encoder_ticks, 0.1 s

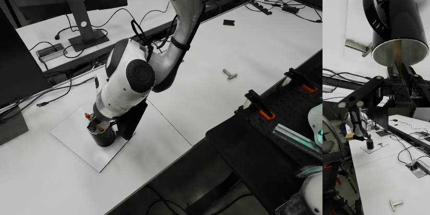R joints 12 69 37 -97 -136 152 110, 463 532 125, 49 39 -78, -63 77 -1, 11. Camera 23 504 633, 55 -31 -77, -52 -85 -3
2185,2828,2469,948,498,3774,3296,11

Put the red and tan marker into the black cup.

2182,2827,2471,946,496,3775,3297,0
